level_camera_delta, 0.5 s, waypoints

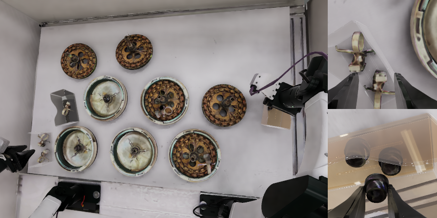R 274 656 68, -15 99 7, 42 0 91, 22. L -642 569 -93, 19 77 62, 91 9 -40, 34. Camera 698, -19 98 9, 98 19 0

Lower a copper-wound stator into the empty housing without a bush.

R492481499501500504512 L466518522508497501499
